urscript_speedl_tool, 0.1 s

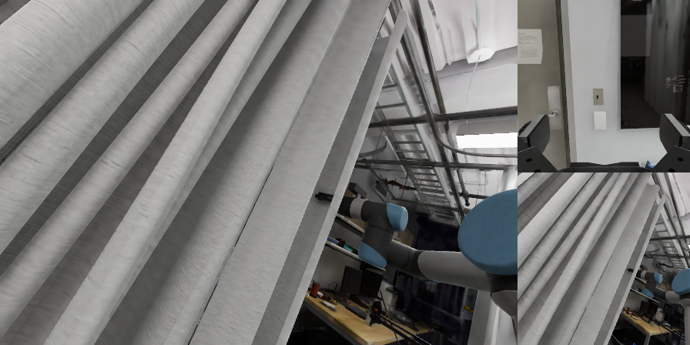R 203 -168 833, -62 0 78, 78 0 62, 85. Camera 486, -9 -20 98, 91 -41 0

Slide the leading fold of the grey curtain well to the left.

speedl(in_tool([0.001, -0.058, -0.006, 0.00, 0.00, 0.00]), a=5)
rq_move(0)
